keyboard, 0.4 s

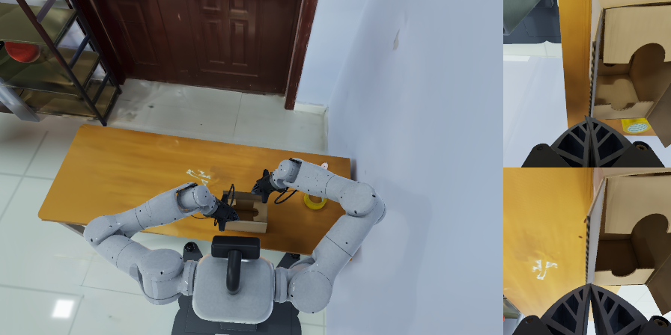R 27 1189 526, -57 82 4, -6 0 -100, 0. L -35 1191 402, 57 82 -3, 5 0 100, 0. Camera 1406, 2 88 48, 100 -2 0

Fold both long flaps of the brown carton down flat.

R> a4 f7 w15 L> d5 f6 s15
